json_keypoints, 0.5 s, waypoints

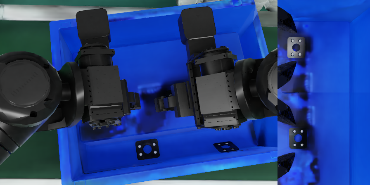R 569 -96 117, 16 2 -99, 15 -99 1, 67. L 553 58 116, 10 2 -99, 15 -99 -1, 67. Camera 438 5 712, 25 -1 -97, 1 -100 2
{"right": {"points": [549.1, -98.4, 235.3, 561.8, -53.4, 116.6, 575.2, -139.3, 117.3]}, "left": {"points": [541.0, 54.7, 235.6, 559.6, 14.6, 115.8, 546.3, 100.6, 116.6]}}

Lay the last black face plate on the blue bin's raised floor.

{"right": {"points": [504.2, -168.9, 258.3, 517.2, -122.7, 139.9, 530.7, -209.2, 140.1]}, "left": {"points": [476.6, -4.6, 251.4, 506.6, -44.0, 133.7, 493.1, 42.6, 133.9]}}
